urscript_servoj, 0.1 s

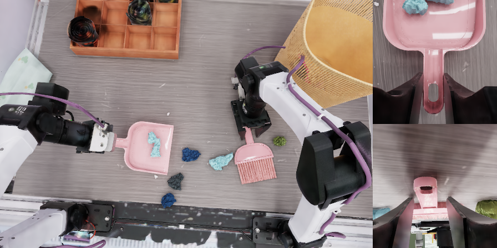R joints 20 124 87 -68 -1 7, 281 -189 11, -26 -6 -96, 24 -97 0, 43. L joints 0 81 52 -64 47 94, 217 205 98, -4 -73 -68, -100 5 1, 25. Camera 161 -1 751, 18 1 -98, 7 -100 0
servoj([0.3506, 2.1723, 1.5271, -1.1909, -0.0245, 0.1201]) # right
rq_move(129) # right
servoj([0.0025, 1.4219, 0.9125, -1.1145, 0.8158, 1.6444]) # left
rq_move(182) # left

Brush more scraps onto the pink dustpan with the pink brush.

rq_move(147) # right
rq_move(255) # left
